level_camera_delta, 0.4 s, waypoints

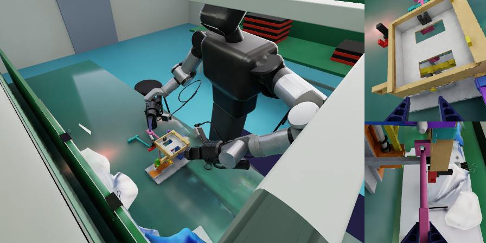R -174 746 779, 14 1 -99, 1 -100 -1, 10. L 0 703 587, -68 54 49, 73 45 52, 32. Camera 871, 0 65 76, 100 0 0

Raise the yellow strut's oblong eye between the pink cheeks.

R500500500500500500490 L491574480518512536501
